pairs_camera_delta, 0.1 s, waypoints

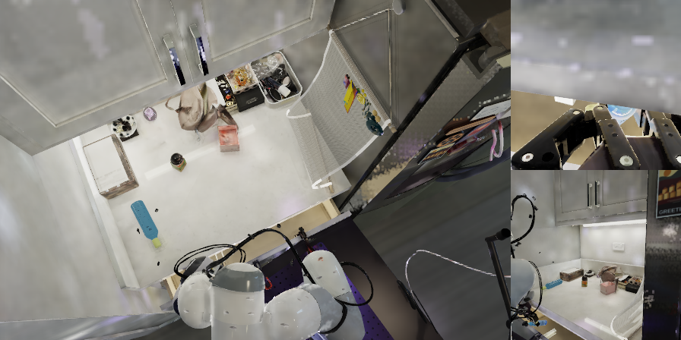R -204 369 1482, 1 -9 100, -88 47 5, 30. Camera 1379, 0 -34 -94

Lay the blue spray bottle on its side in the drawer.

position x=-8 y=-1 z=+23 rotation rx=+0.6 ry=-0.2 rz=-0.7 grip=-30
